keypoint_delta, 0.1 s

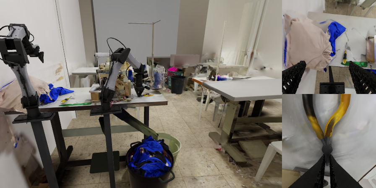R -18 453 1218, 0 100 0, 40 0 -92, 11. L -772 137 1083, -10 86 50, 98 -1 21, 94. Camera 466, 0 34 94, 100 0 0

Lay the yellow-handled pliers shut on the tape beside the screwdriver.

R500476500502500490494500509 L500500500
